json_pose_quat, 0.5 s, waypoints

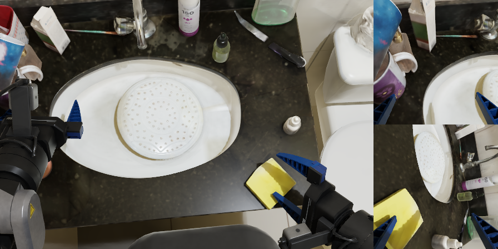R 257 -211 85, 68 56 -47, 57 -1 82, 100. L 436 221 97, 80 -11 -59, -12 -99 3, 101. Camera 122 -19 990, 27 -3 -96, -9 -100 0
{"right": {"position": [0.257, -0.211, 0.085], "rotation": [0.129, 0.508, 0.690, 0.499], "gripper": 0.100}, "left": {"position": [0.436, 0.221, 0.097], "rotation": [0.039, 0.889, -0.048, 0.453], "gripper": 0.101}}

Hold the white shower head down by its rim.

{"right": {"position": [0.253, -0.211, 0.057], "rotation": [-0.090, 0.791, 0.448, 0.407], "gripper": 0.101}}
